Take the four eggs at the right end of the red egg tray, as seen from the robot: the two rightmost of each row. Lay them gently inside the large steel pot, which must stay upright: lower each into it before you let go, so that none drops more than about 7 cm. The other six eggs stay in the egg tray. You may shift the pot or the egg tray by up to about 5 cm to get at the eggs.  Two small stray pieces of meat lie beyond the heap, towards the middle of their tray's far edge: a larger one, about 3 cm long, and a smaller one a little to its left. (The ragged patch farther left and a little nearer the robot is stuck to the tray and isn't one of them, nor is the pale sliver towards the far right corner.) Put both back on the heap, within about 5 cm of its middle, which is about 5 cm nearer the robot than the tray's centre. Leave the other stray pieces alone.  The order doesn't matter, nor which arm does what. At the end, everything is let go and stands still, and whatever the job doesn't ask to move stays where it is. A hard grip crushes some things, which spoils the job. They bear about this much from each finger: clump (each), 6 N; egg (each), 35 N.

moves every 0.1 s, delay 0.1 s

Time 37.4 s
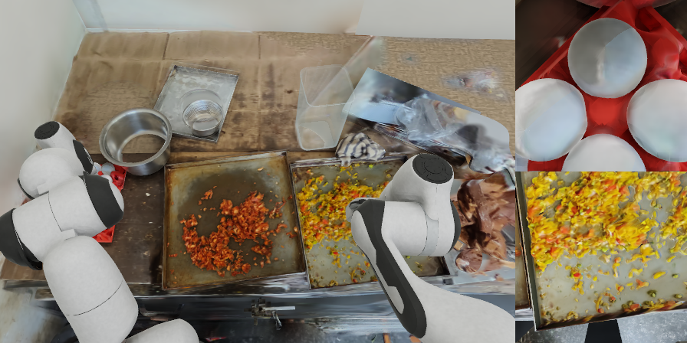C560 R575711330498600502600502495078e569628212 L354772397499600501570501429041e407655313

L506424488
L514420496
L522422503497500501500
L538443519496499501500
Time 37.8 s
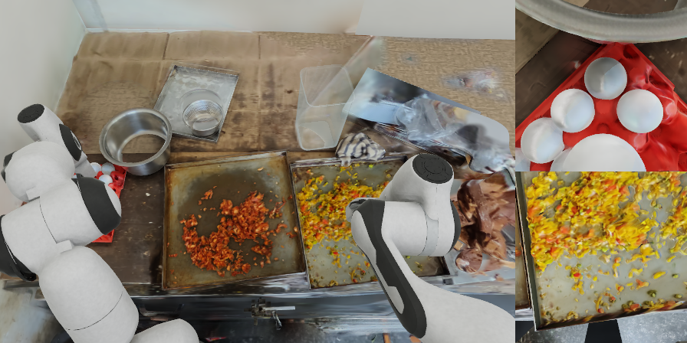C560 R575711330498600502600502495078e569628212 L355751399501600502570501429041e411647307

L551464534496499502500
L556484545496499502500
L555496550496499502500
L535503535496499502500
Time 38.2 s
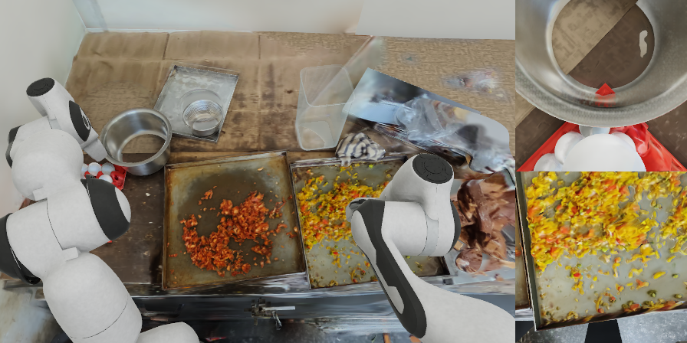C560 R575711330498600502600502495078e569628212 L373738410502600503569501428041e417643306

L514505521495498502500
L498506508495498503500
L491504502496498503500
L492502500496498503500
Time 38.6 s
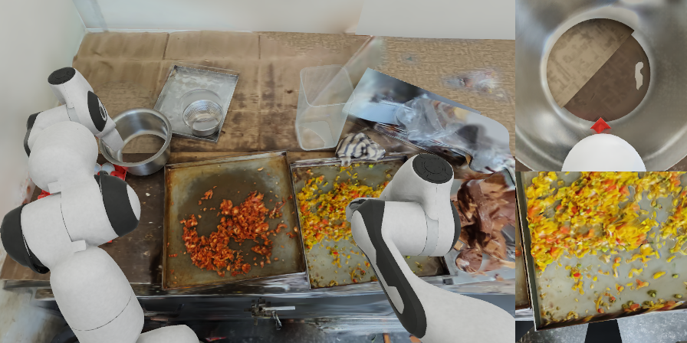C560 R575711330498600502600502495078e569628212 L379739415502600502569500428041e419645309

L493501500496498502500
L495501501497498502500
L497501501
L499502501
